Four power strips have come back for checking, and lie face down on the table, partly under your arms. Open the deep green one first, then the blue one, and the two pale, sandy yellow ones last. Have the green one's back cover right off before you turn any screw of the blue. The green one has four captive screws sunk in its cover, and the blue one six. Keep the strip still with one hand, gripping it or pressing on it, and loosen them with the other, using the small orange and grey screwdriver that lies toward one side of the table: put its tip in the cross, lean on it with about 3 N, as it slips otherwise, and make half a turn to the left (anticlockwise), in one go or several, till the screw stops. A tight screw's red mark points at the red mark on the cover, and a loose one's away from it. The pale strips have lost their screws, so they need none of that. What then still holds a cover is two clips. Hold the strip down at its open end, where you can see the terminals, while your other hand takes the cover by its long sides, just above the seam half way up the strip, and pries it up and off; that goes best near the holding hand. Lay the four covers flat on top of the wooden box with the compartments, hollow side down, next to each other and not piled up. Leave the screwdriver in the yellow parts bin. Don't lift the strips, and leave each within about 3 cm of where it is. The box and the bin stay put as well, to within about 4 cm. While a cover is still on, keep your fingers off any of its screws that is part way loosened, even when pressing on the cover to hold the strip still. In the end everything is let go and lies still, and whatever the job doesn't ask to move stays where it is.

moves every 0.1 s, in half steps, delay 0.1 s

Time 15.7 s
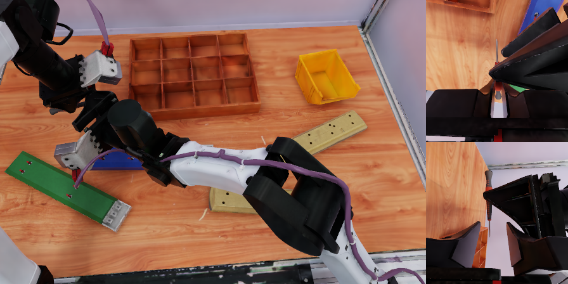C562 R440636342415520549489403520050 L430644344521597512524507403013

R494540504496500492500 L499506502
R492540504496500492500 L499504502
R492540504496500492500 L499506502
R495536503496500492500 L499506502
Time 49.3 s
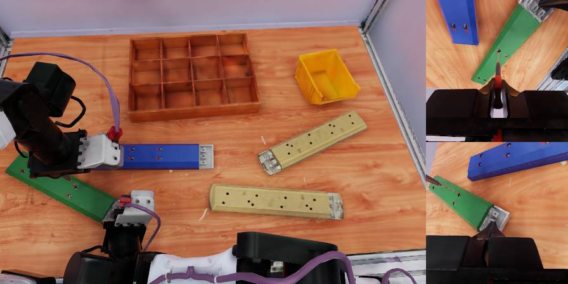C562 R459668297472538588590542511000 L427650308501600502509502400013

R541606478484488461500 L499504504
R541606478484488459500 L499500504
R541606478484488459500
R541606478484488459500
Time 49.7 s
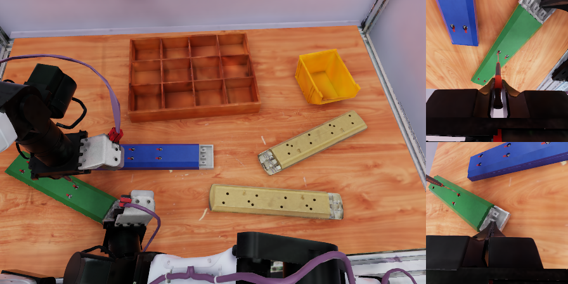C562 R459668297472538588590542511000 L427650308501600503509502400013

R541606478484488459500
R541606478484488461500
R541606478484488461500
R541606478484488459500 L499502502
R541606478484488459500 L499504504497502501490
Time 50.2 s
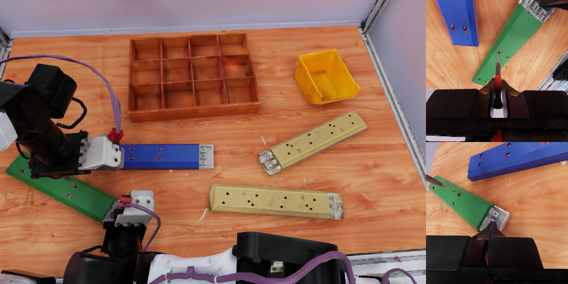C562 R459668297472538588590542511000 L427650308501600502508502400013

R541606478484488459500 L499504504
R541606478484488461500 L499506502
R541606478484488461500 L499504502497500501490
R541606478484488459500 L499506502
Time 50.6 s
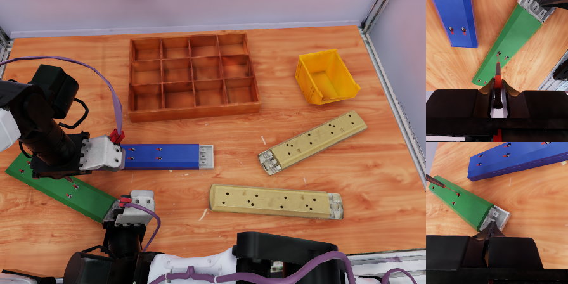C562 R459668297472538588590542511000 L427651308500600501507501400013

R541606478484488459500 L497508501495500503490
R541606478484488459500 L497510501495498503490
R541606478484488459500 L500512500
R541606478484488461500 L500512500502500501490
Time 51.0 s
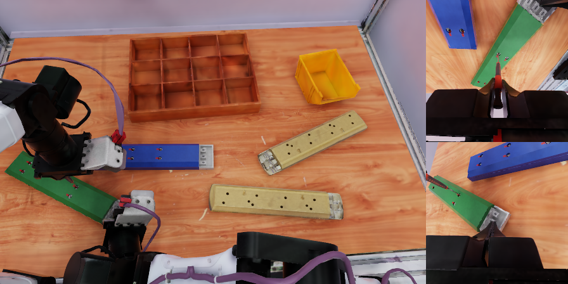C562 R459668297472538588590542511000 L427653308499600498507498400013

R541606478484488461500 L500508500
R541606478484488459500 L500506500
R541606478484488459500 L501504498
R541606478484488459500 L501504498
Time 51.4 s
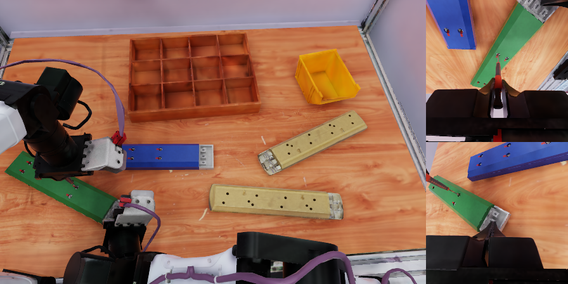C562 R459668297472538588590542511000 L426653308499600498507498400013

R541606478484488461500 L501504498
R541606478484488461500 L501504498
R541606478484488459500 L502504501
R541606478484488459500 L502504501
R541606478484488459500 L500504500
R541606478484488461500 L500504500
R541606478484488461500 L500504500501454498490
R541606478484488459500 L502504501501410498490
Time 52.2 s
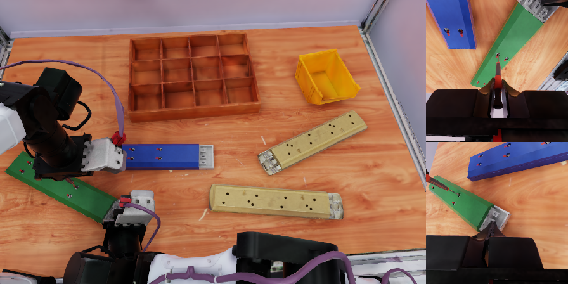C562 R459668297472538588590542511000 L426653308499600499508499400013

R541606478484488459500 L501504503501370498490
R543606479484488459500 L501504504499348497490
R541606478484488461500 L501504504501336498490
R541606478484488459500 L501504504500332500490
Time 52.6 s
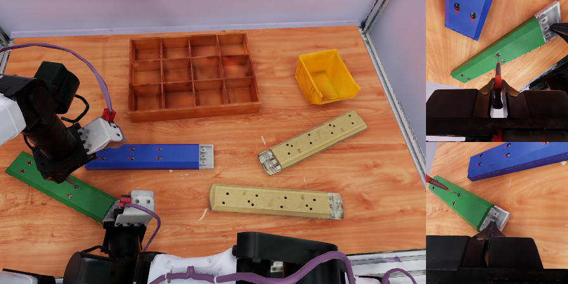C562 R459668297472538588590542511000 L428654307500600498563499422013

R541606478484488461500 L502504507500330500490
R543606479484488459500 L502504507499330502490
R543606479484488459500 L500504506499328502490
R541606478484488459500 L501504509499328502490
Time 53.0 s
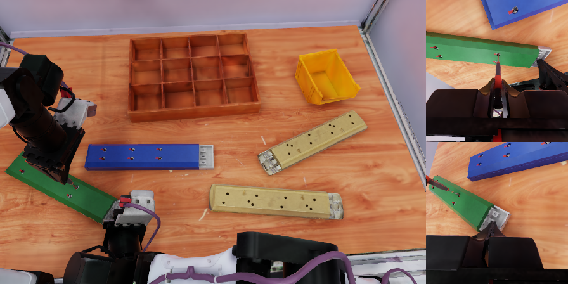C562 R459668297472538588590542511000 L431654307501600498599499488013

R541606478484488459500 L501504509499328502490
R541606478484488459500 L499504508499330502490
R541606478484488459500 L499504508499330502490
R541606478484488461500 L498504506501330503490
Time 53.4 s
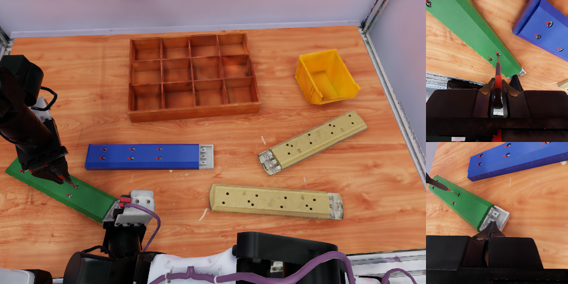C562 R459668297472538588590542511000 L433653309503600498579499561013

R541606478484488461500 L498504506499328504490
R541606478484488461500 L496504505499328504490
R541606478484488459500 L496504505497328503490
R541606478484488459500 L496504505497328503490
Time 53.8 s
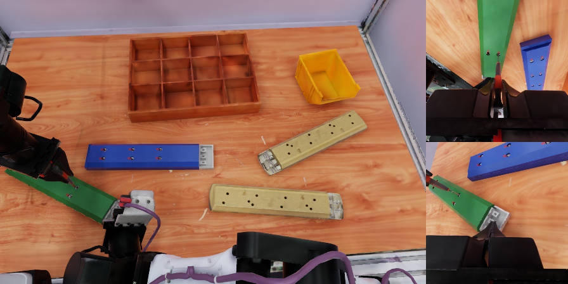C562 R459668297472538588590542511000 L433653312502600500515500599013

R541606478484488459500 L494504504497364501490
R543606479484488461500 L494504504496400501490
R541606478484488461500 L492472504496438501490
R543606479484488459500 L493438502497462503490
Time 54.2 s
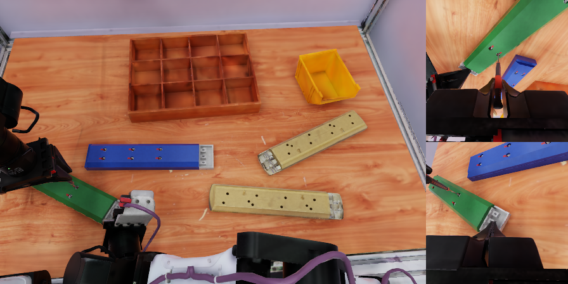C562 R459668297472538588590542511000 L432653313502600500462501593013

R542606476484488459500 L492438504499524504490
R542606476484488459500 L492448504501580503490
R541606478484488461500 L494474494497628503490
R543606479484488461500 L496492488494654504490
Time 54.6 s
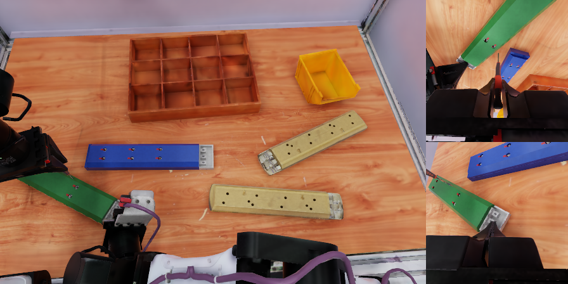C562 R459668297472538588590542511000 L432647315502600502482499598013

R541606478484488461500 L495490490496666505490
R541606478484488459500 L494484494501674503490
R541606478484488459500 L494482494501678503490
R541606478484488461500 L493484496501678503490
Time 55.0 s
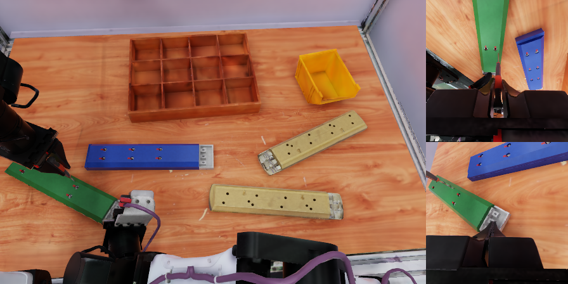C562 R459668297472538588590542511000 L434648312503600499565499576013

R543606479484488461500 L491486495501678503490
R541606478484488461500 L491486497501678503490
R542606476484488459500 L489484501501676503490
R542606476484488459500 L489484503503676503490
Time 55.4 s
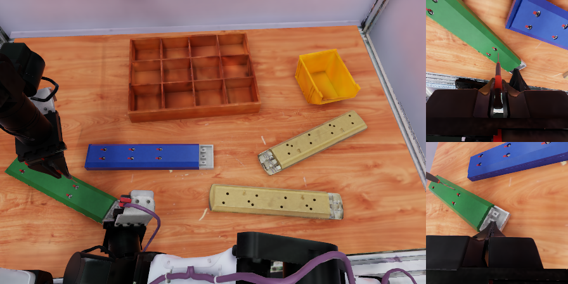C562 R459668297472538588590542511000 L433648308502600498599498512013

R541606478484488461500 L488484504503676503490
R541606478484488461500 L487484506501676503490
R541606478484488461500 L489484503501676503490
R541606478484488459500 L490484499502676501490
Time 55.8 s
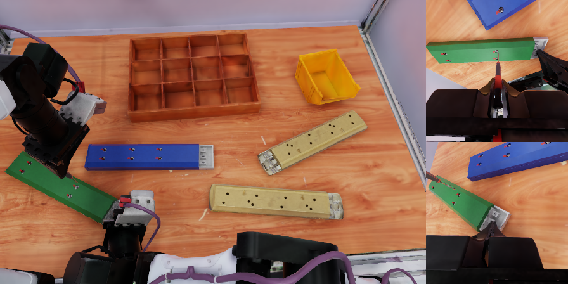C562 R459668297472538588590542511000 L430648308500600498569498428013

R541606478484488459500 L461486504502630501490
R541606478484488461500 L434486516504584501490
R543606479484488459500 L412490523503544503490
R543606479484488461500 L429492516501524503490
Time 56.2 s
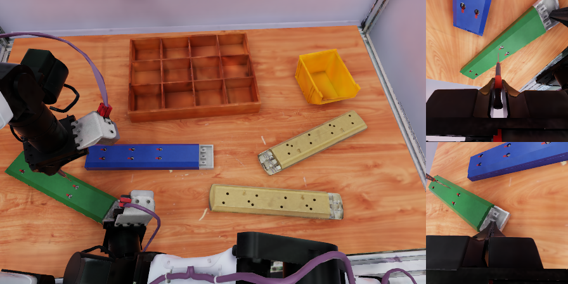C562 R459668297472538588590542511000 L421647310500600499535499406013

R542606476484488459500 L432494520501518503490
R541606478484488459500 L430496525502516501490
R541606478484488459500 L416496531502512501490
R543606479484488461500 L433492530504508501490
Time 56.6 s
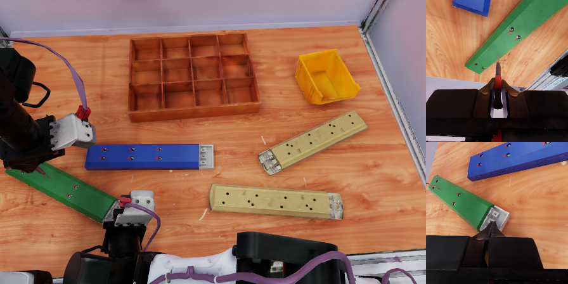C562 R459668297472538588590542511000 L408649311500600498530498405013

R541606478484488461500 L442488535508510501490
R541606478484488461500 L449486532508512501490
R541606478484488461500 L447486531506510500490
R542606476484488459500 L448486529506506500490
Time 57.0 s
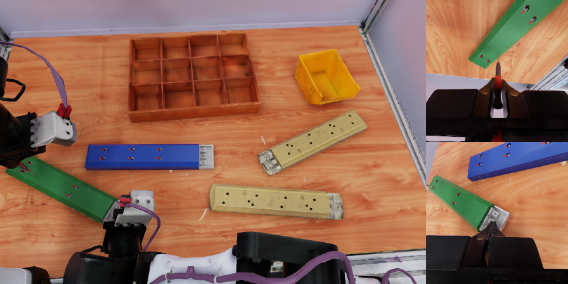C562 R459668297472538588590542511000 L401649314500600499527499404013

R542606476484488459500 L460486527506506500490
R541606478484488461500 L467486523506504500490
R543606479484488461500 L472486520506504500490
R543606479484488461500 L479486518
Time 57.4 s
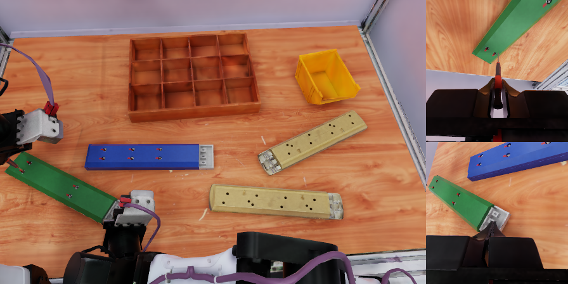C562 R459668297472538588590542511000 L396649316499600500524500403013

R541606478484488459500 L486492516
R542606476484488459500 L491498514
R542606476484488461500 L494502513
R543606479484488461500 L494506511
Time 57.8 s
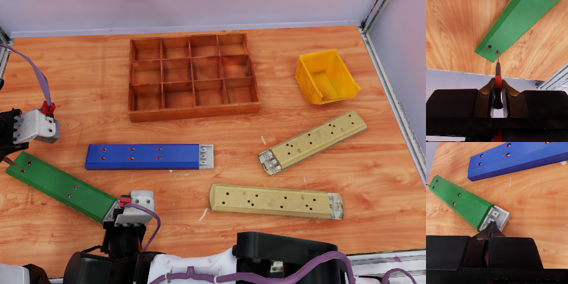C562 R459668297472538588590542511000 L395650317499600501523502403013

R541606478484488461500 L496506505
R543606479484488459500 L497504501
R542606476484488461500
R541606478484488461500
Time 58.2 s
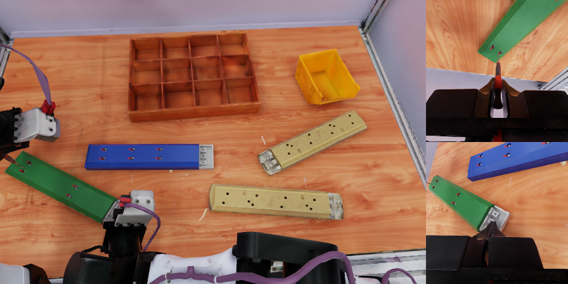C562 R459668297472538588590542511000 L394650318499600503523503403013

R541606478484488461500
R543606479484488459500
R541606478484488459500
R541606478484488461500
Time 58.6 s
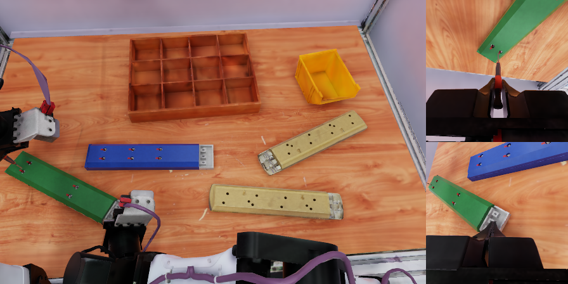C562 R459668297472538588590542511000 L394651318499600502524502403013

R541606478484488461500
R543606479484488459500
R542606476484488459500
R542606476484488461500
R541606478484488461500
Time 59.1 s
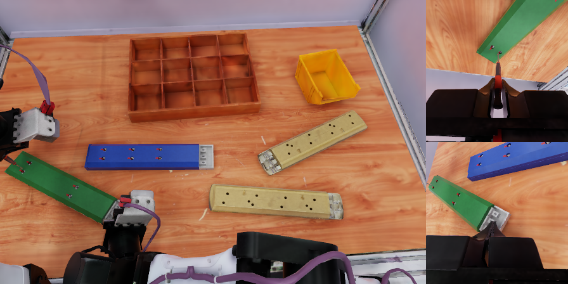C562 R459668297472538588590542511000 L394651318500600502524502403013

R543606479484488461500
R543606479484488459500
R542606476484488461500
R542606476484488459500
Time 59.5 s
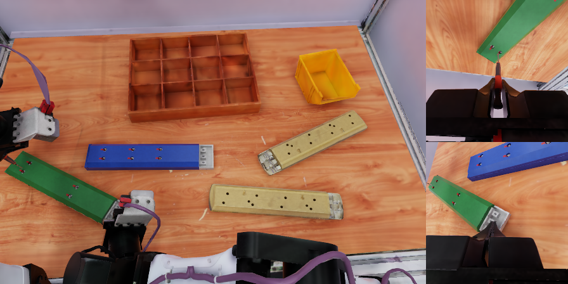C562 R459668297472538588590542511000 L394650318500600502524502403013

R543606479484488461500
R543606479484488461500
R543606479484488461500 L497502497
R542606476484488461500 L494502494
R542606476484488461500 L494502494497500501490
R542606476484488461500 L497504495
R543606479484488459500 L501506496
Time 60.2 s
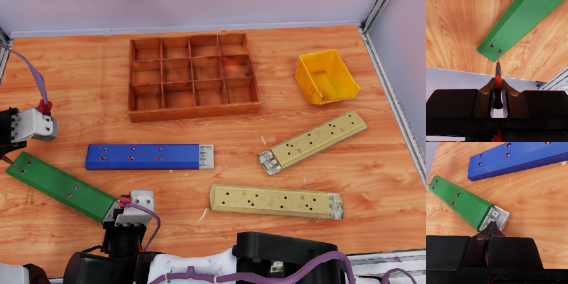C562 R459668297472538588590542511000 L393650317500600502525502403013

R543606479484488461500 L501508496496502501490
R543606479484488461500 L501512496
R541606478484488461500 L501514496494502500490
R542606476484488461500 L501514496494502500490
R542606476484488461500 L501514496494502500490
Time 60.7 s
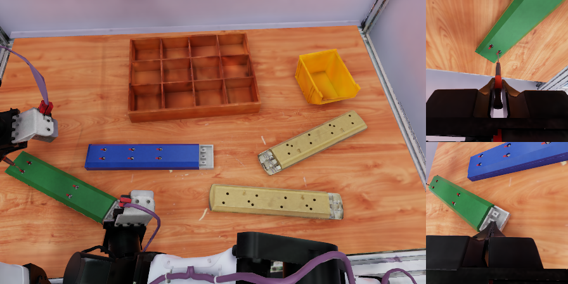C562 R459668297472538588590542511000 L393652317500600500525500403013

R541606478484488461500 L501516498
R543606479484488461500 L501518498499502502490
R543606479484488459500 L500514500
R542606476484488461500 L501512498
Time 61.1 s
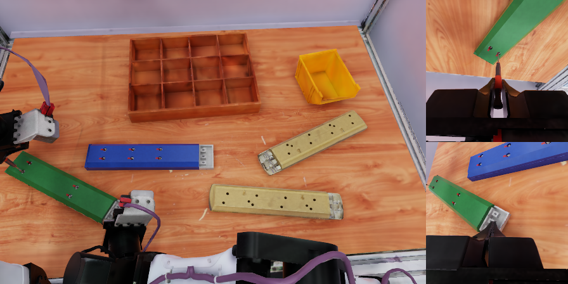C562 R459668297472538588590542511000 L393653317501600499525499403013

R542606476484488459500 L501512498
R541606478484488461500 L501512496
R543606479484488461500 L501512496
R543606479484488461500 L501510496
R541606478484488461500 L501508498
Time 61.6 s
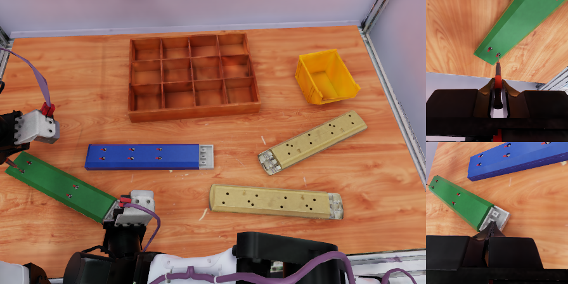C562 R459668297472538588590542511000 L393654317501600499525499403013

R542606476484488459500 L501506498
R542606476484488461500 L501506498
R541606478484488461500 L499506497
R543606479484488461500 L499506497
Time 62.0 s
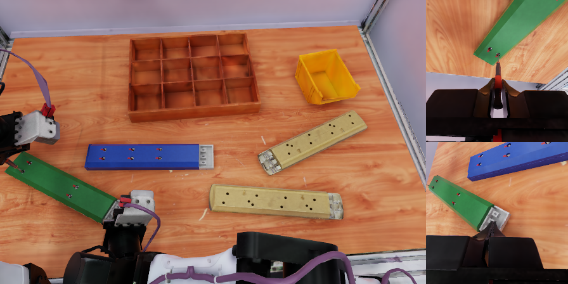C562 R459668297472538588590542511000 L393654317500600499525499403013

R543606479484488459500 L499506497
R542606476484488461500 L501506498498456499490
R542606476484488461500 L499506497498412499490
R541606478484488461500 L498504499498372499490
R543606479484488461500 L499504504498350499490
R543606479484488461500 L499504502498338499490
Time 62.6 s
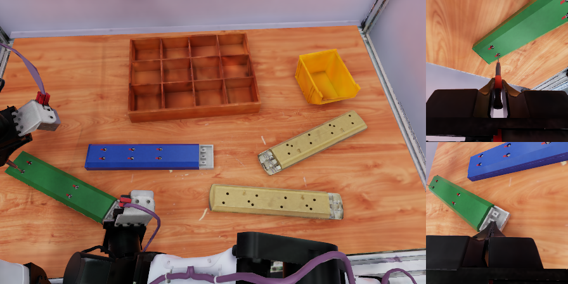C562 R459668297472538588590542511000 L395654316500600499562499422013

R541606478484488459500 L499504502500332500490
R542606476484488459500 L497504501500330500490
R542606476484488461500 L497504503500328500490
R543606479484488461500 L496504505498328499490
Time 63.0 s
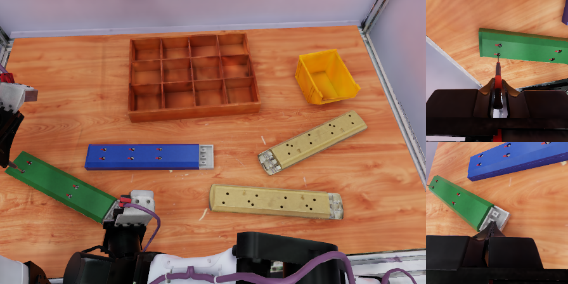C562 R459668297472538588590542511000 L398654316501600499599499486013

R543606479484488461500 L496504505497328501490
R543606479484488461500 L496504505497328501490
R542606476484488459500 L496504507497330501490
R542606476484488461500 L496504507497330501490
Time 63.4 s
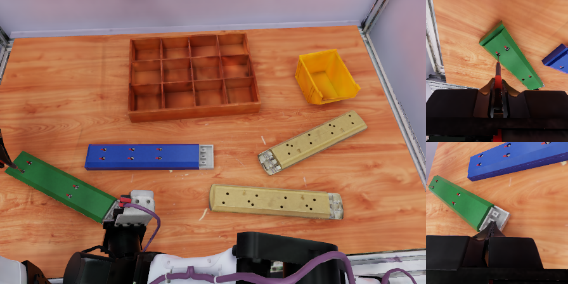C562 R459668297472538588590542511000 L400653319503600500574498567013

R542606476484488461500 L496504507497330501490
R543606479484488461500 L494504504497330503490
R543606479484488461500 L494504504497328503490
R543606479484488461500 L492504504497328503490
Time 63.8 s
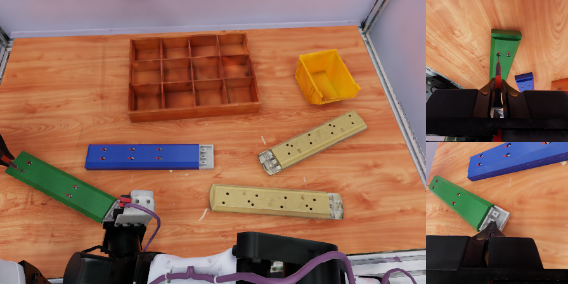C562 R459668297472538588590542511000 L400653321503600501506499600013

R542606476484488459500 L493504502495328503490
R542606476484488461500 L493504502495364503490
R542606476484488461500 L491504503495402503490
R543606479484488461500 L491472503497440503490
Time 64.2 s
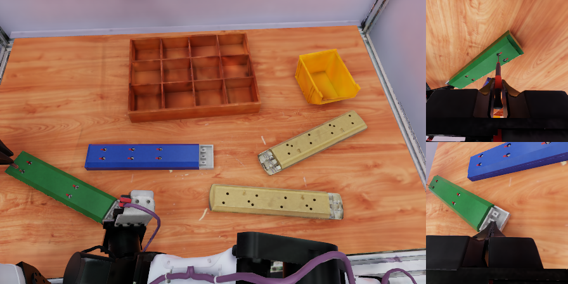C562 R459668297472538588590542511000 L398654323503600501449501586013

R543606479484488461500 L492438499497464503490
R543606479484488461500 L491440501499526504490
R542606476484488461500 L489446501501582504490
R542606476484488461500 L496470494497628503490
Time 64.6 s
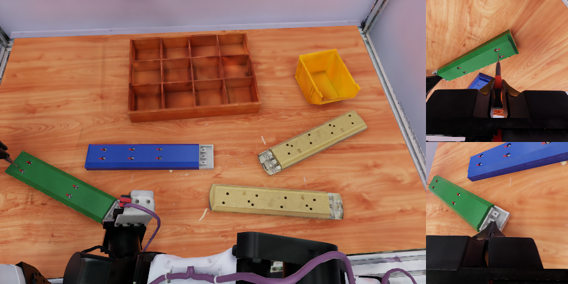C562 R459668297472538588590542511000 L397647325501600503452498588013

R542606476484488461500 L500492487493654502490
R543606479484488459500 L500496487493668502490
R543606479484488459500 L499490489497676503490
R543606479484488461500 L498484493499678504490
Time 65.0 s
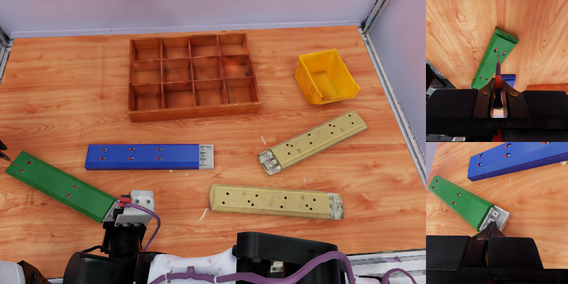C562 R459668297472538588590542511000 L399648323503600501532499595013

R543606479484488461500 L498484493499678504490
R541606478484488461500 L494486494499678504490
R542606476484488459500 L492488493499678504490
R542606476484488461500 L489488496499678504490
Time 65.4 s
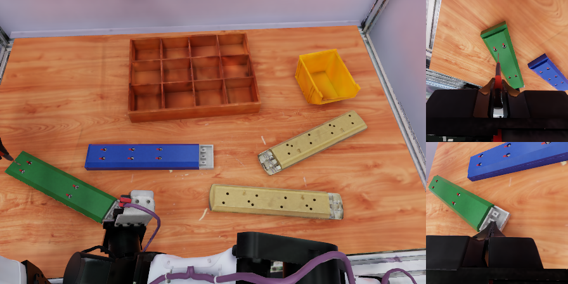C562 R459668297472538588590542511000 L401647319503600500587498550013

R542606476484488461500 L488488498501678504490
R543606479484488461500 L488488498501678504490
R543606479484488459500 L491488495501678504490
R543606479484488461500 L491484495503678503490
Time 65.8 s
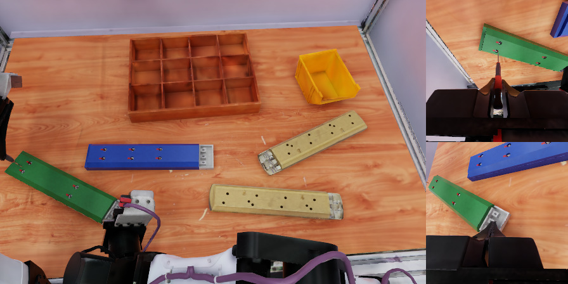C562 R459668297472538588590542511000 L398649316503600497591496460013

R542606476484488461500 L491478501505678504490
R541606478484488461500 L496482520507636504490
R541606478484488459500 L502488532508590507490
R543606479484488461500 L506494538506552506490
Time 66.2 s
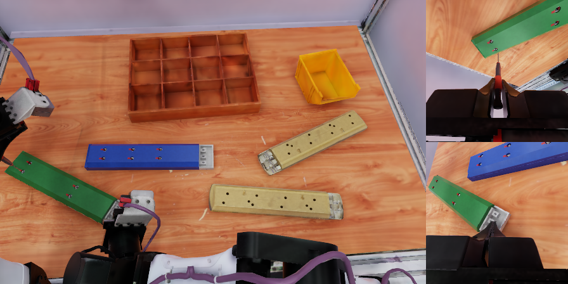C562 R459668297472538588590542511000 L396648318501600499551498414013

R541606478484488461500 L508496534506530506490
R541606478484488461500 L506498527504518506490
R542606476484488459500 L502498520503510505490
R542606476484488461500 L499504515501506504490
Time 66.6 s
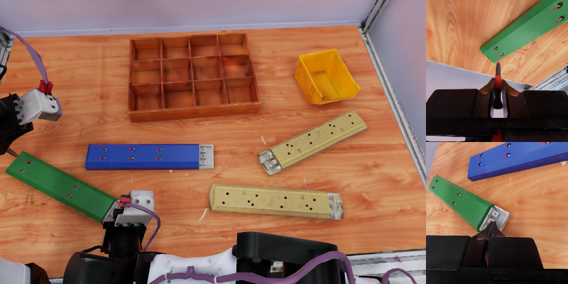C562 R459668297472538588590542511000 L397648321500600501542501409013

R541606478484488461500 L497510509
R541606478484488461500 L497512508
R543606479484488461500 L499516504
R542606476484488461500 L499512502
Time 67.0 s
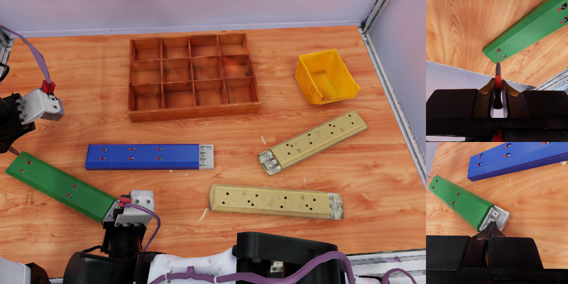C562 R459668297472538588590542511000 L397650322499600502542502409013

R541606478484488461500 L499508502
R541606478484488461500
R543606479484488459500
R541606478484488461500
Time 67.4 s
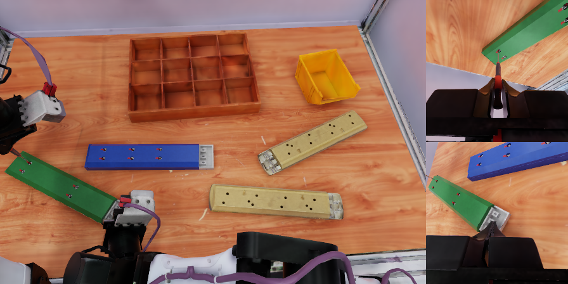C562 R459668297472538588590542511000 L397650322499600501542501409013

R542606476484488461500
R541606478484488461500
R541606478484488461500
R543606479484488459500
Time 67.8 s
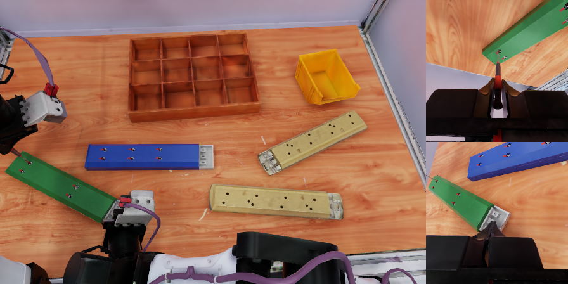C562 R459668297472538588590542511000 L397651322498600501541501409013

R541606478484488461500
R542606476484488461500
R541606478484488461500
R541606478484488461500
R543606479484488461500 L504494501
R542606476484488461500 L508492503
R542606476484488459500 L506494502
R542606476484488461500 L504494501
R543606479484488461500 L500498500498498499490
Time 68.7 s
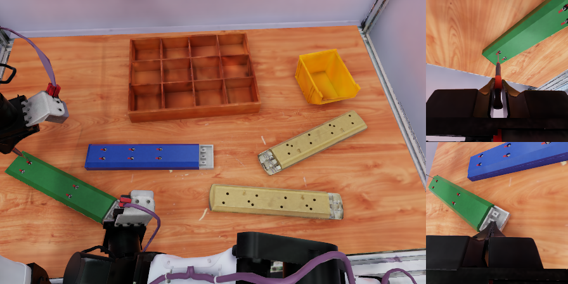C562 R459668297472538588590542511000 L397651322498600501540501408013

R543606479484488461500 L500500500
R543606479484488461500 L500502500
R541606478484488461500 L500504500496498499490
R542606476484488461500 L501504498
